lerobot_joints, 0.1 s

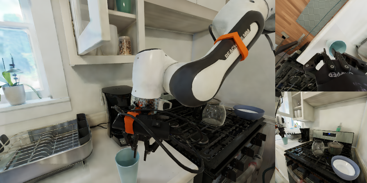R joints 21 17 37 -119 -16 138 113, 335 509 151, 7 8 -99, 70 70 11, 30. Camera 50 669 453, 85 -48 -22, -50 -87 -4
{"j1.pos": 21.1, "j2.pos": 17.2, "j3.pos": 37.0, "j4.pos": -118.9, "j5.pos": -15.9, "j6.pos": 138.0, "j7.pos": 113.0, "grip.pos": 35}

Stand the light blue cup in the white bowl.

{"j1.pos": 23.2, "j2.pos": 21.0, "j3.pos": 34.4, "j4.pos": -118.9, "j5.pos": -20.4, "j6.pos": 142.3, "j7.pos": 115.9, "grip.pos": 34}
